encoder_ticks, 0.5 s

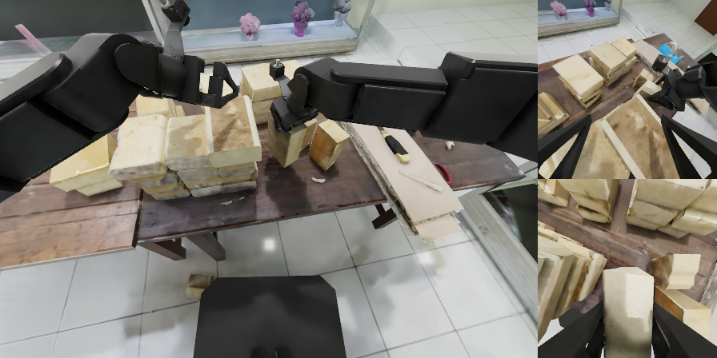R joints -70 24 89 -96 -76 -39 60, 599 -36 168, 31 21 -93, 55 -84 -1, 48. L joints 51 -44 -55 120 71 37 -53, 572 119 289, 59 -50 -63, -48 -85 22, 98. Torso joints 59. Base. Camera 215 25 545, 51 -3 -86, -2 -100 2
1256,2325,3066,955,1186,1602,2734,48,2623,1546,1419,3416,2857,2465,1447,98,59,0,0,2048

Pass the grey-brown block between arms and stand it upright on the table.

1313,2314,3065,1000,1222,1630,2706,44,2678,1560,1377,3377,2822,2642,1338,100,59,0,0,2048
